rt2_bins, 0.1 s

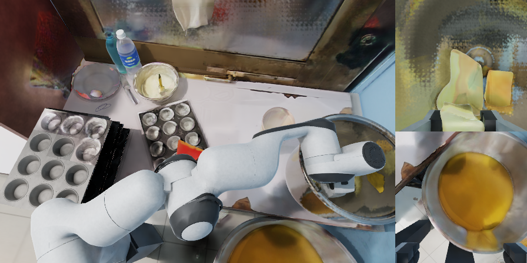R 330 -216 316, 0 -2 -100, 1 -100 2, 78. L 752 -51 155, 7 11 -99, -54 -83 -13, 33. Camera 274 45 966, 26 33 -91, 79 -62 0

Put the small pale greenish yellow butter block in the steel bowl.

0 128 128 128 128 128 128 0 127 129 126 129 130 124 157
